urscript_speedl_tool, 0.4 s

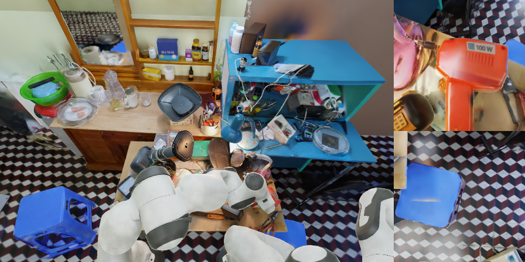R 692 802 169, 0 100 -1, 100 0 4, 23. L 326 954 366, 34 93 17, 46 0 -89, 64. Camera 1149, 1 78 63, 100 -2 0

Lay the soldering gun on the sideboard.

speedl(in_tool([0.000, 0.000, 0.000, 0.00, 0.00, 0.00]), a=5) # right
rq_move(176) # right
speedl(in_tool([0.001, 0.016, 0.102, 0.26, -0.02, -0.06]), a=5) # left
rq_move(60) # left
